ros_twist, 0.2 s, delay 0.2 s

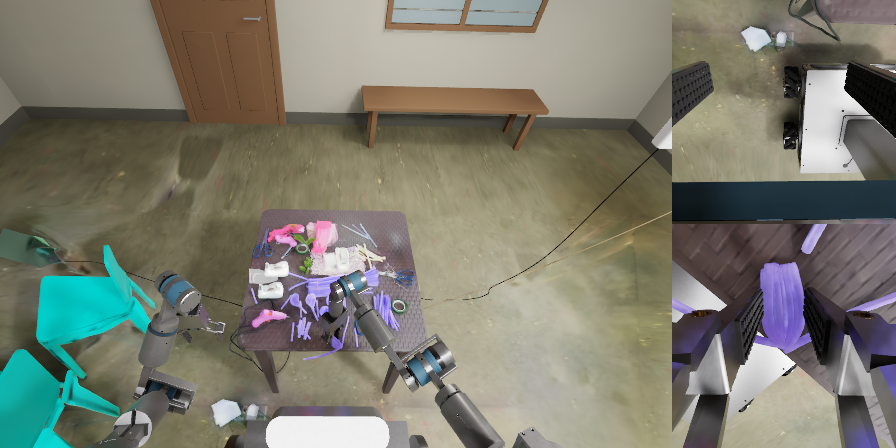R 490 -18 15, 0 1 -100, 70 -72 -1, 30. L 412 396 181, 0 -2 -100, 1 -100 2, 93. Camera -52 4 1290, 66 -2 -75, 0 -100 2

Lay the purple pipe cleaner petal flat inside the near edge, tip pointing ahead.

right_twist: {linear: {x: -0.003, y: -0.002, z: 0.046}, angular: {x: 0.00, y: 0.00, z: 0.00}}
right_gripper: {position: 0.024}
left_twist: {linear: {x: 0.000, y: 0.000, z: 0.000}, angular: {x: 0.00, y: 0.00, z: 0.00}}
left_gripper: {position: 0.093}
